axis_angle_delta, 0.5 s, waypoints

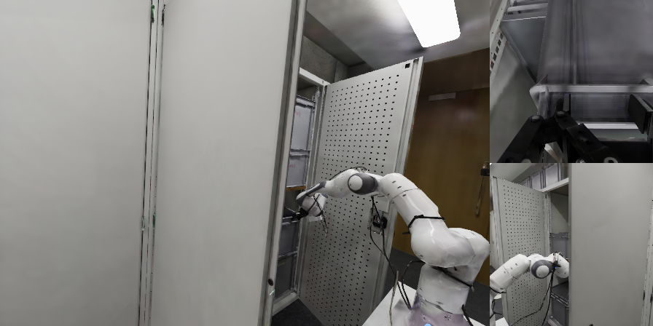R 795 -251 304, 63 -7 -77, 11 99 0, 63. Camera -48 903 832, 80 -59 -9, -58 -81 9

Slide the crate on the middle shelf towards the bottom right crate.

position: 6.8 -3.3 -0.5; rotation: -0.03 -0.79 0.61 5.7; gripper: 6.4
